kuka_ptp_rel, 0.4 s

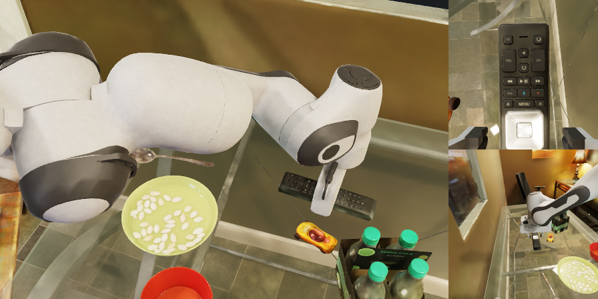R joints -5 65 22 -67 -26 127 -79, 742 132 39, 0 0 -100, 57 82 0, 63. Camera 423 -406 801, 13 66 -74, 98 -19 0

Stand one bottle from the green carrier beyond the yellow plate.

PTP_REL {A1 -5.30, A2 -11.83, A3 -2.47, A4 -9.46, A5 6.02, A6 -0.87, A7 19.34}
GRIP(55.9)
